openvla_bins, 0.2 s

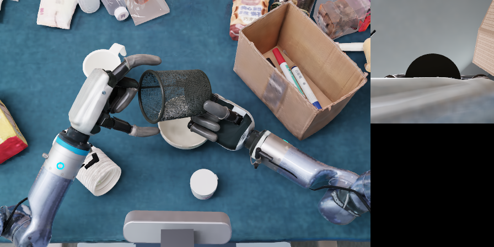R 18 -51 750, -48 -54 -69, -51 -47 72, 82, tips -18 80 132, -30 151 144, -34 76 91, -46 75 79, -60 76 58. L -51 -44 705, 100 3 5, 4 -97 -26, 103, tips 7 69 136, 16 163 136, 25 79 87, 42 76 78, 55 79 64. Camera 859, 1 -42 -91

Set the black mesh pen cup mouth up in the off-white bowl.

128 128 128 128 128 128 91 128 128 128 128 128 128 128 128 128 128 128 128 128 128 128 128 128 128 128 128 128 150 127 135 125 129 122 130 128 128 128 128 128 128 128 128 128
